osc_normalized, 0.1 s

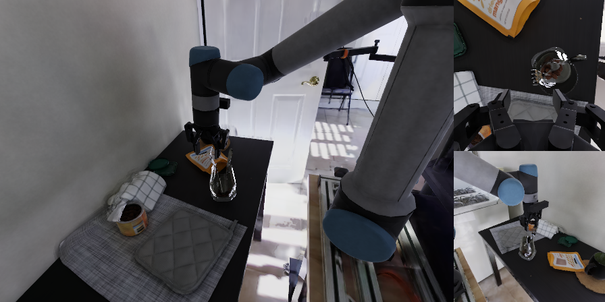R 460 -45 186, 5 1 -100, -100 2 -5, 57. Camera 206 485 568, 28 -79 -54, -95 -32 -3

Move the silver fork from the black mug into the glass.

[0.008, 0.000, 0.067, 0.000, 0.000, 0.000, -0.42]
